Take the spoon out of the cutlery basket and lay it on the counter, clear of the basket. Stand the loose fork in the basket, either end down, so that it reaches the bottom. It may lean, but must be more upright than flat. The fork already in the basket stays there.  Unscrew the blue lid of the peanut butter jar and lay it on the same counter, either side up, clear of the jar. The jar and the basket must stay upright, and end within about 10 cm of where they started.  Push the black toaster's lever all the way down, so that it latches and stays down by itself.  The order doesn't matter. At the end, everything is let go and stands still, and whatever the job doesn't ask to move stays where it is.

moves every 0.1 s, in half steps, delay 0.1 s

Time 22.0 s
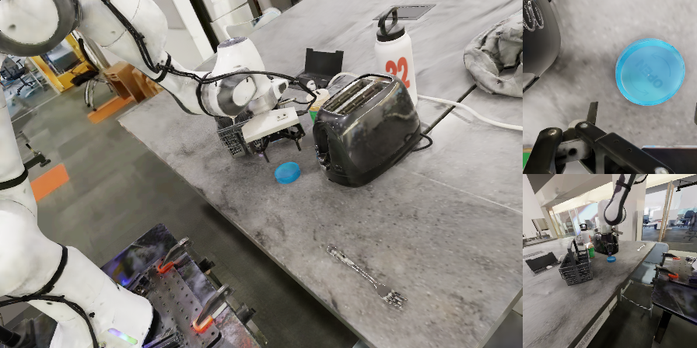C537 R461637440501600506400501493089e406494368

R398334544525512510494
R397352548528510511491
R400366553532506512500
R406400573541496514490
R410428590550488516494
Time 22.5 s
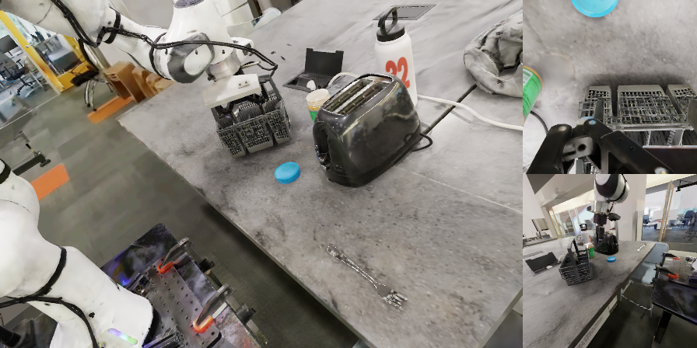C537 R445608457496596526400497497078e391483360

R425462601554484515489
R439486603555480512494
R458500582544484509493
R474506567533488508500
R491504546522494506500
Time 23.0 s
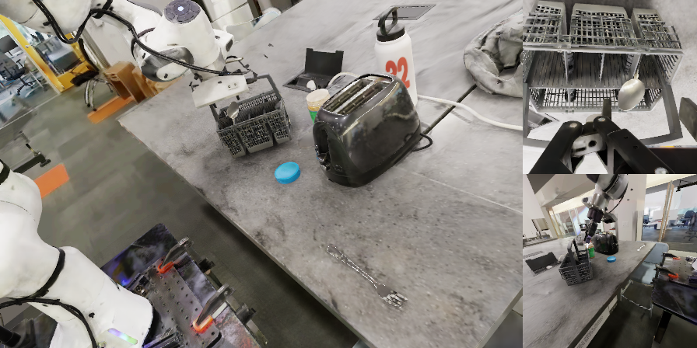C537 R431601475484582554402492483064e389482360

R500500531514498505500
R503496520509500504500
R500494515507502504500
R499494511505502505500
R496494509505502503500
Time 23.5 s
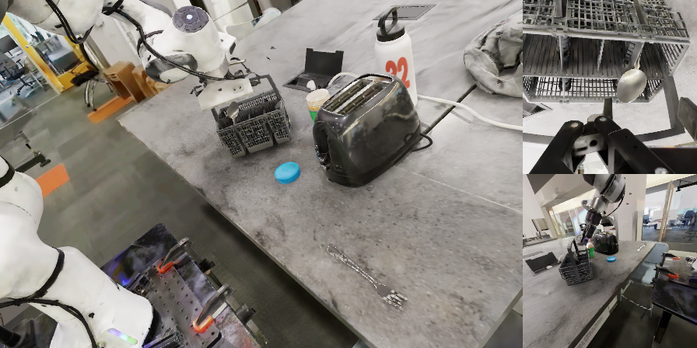C537 R431601478482580558402492481064e392484361

R498496507
R499498504
hold
hold
hold
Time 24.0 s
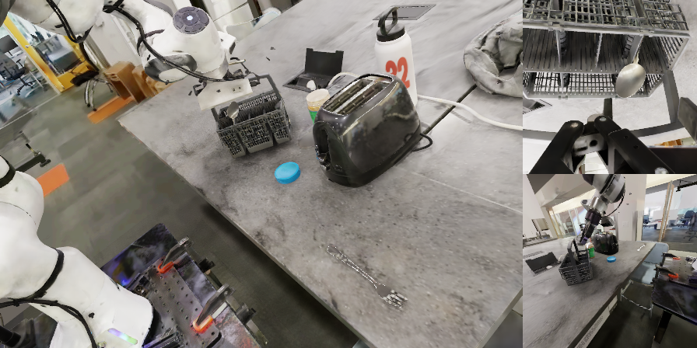C537 R431601479482579559402491481064e393484361

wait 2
R497518511
R494534524
R490558542500498500500
R488576555501496502500
R488578557
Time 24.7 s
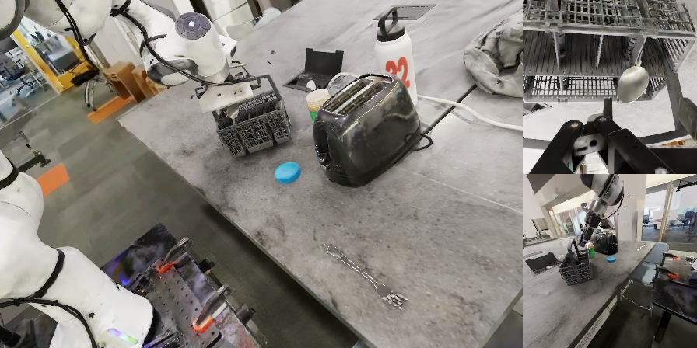C537 R429606483482578560402491482064e397488364

R491574552
R497560542
R499548535
R502530524497496497500
R504518514497496495500
